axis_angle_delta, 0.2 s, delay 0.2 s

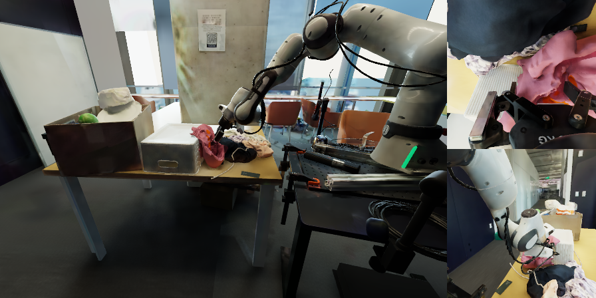R 750 -201 107, 53 0 -85, -18 98 -11, 89. Camera 423 711 482, 26 -88 -40, -96 -28 0

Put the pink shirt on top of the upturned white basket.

position: 0.0 0.1 -0.1; rotation: -0.67 0.40 0.63 0.2; gripper: 4.9
